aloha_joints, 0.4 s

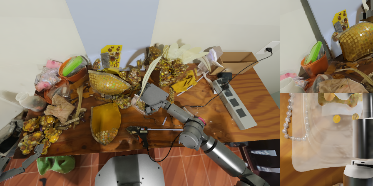R joints -79 97 -131 76 22 -8 143, 551 -98 42, 9 -1 -100, -96 -28 -8, 0, tips -61 -82 122, -60 -96 120, -31 -90 88, -5 -91 65. L joints -83 -46 -129 91 -113 -126 -12, 364 430 177, 94 0 -35, -1 -100 -2, 129, tips -62 47 147, -95 192 126, -73 218 119, -11 105 32. Camera 304 17 674, 43 -12 -90, -9 -99 9
[-1.440, -0.796, -2.243, 1.584, -1.974, -2.193, -0.204, 1.00, -0.062, 0.047, 0.147, -0.095, 0.192, 0.126, -0.073, 0.218, 0.119, -0.011, 0.105, 0.032, -1.373, 1.687, -2.293, 1.330, 0.386, -0.146, 2.491, 0.00, -0.061, -0.082, 0.122, -0.060, -0.096, 0.120, -0.031, -0.090, 0.088, -0.005, -0.091, 0.065]

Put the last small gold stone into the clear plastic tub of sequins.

[-1.440, -0.796, -2.243, 1.584, -1.974, -2.193, -0.204, 1.00, -0.062, 0.047, 0.147, -0.095, 0.192, 0.126, -0.074, 0.218, 0.119, -0.011, 0.105, 0.032, -1.373, 1.687, -2.291, 1.329, 0.383, -0.146, 2.487, 0.11, -0.061, -0.080, 0.125, -0.061, -0.096, 0.120, -0.036, -0.111, 0.119, -0.006, -0.090, 0.065]
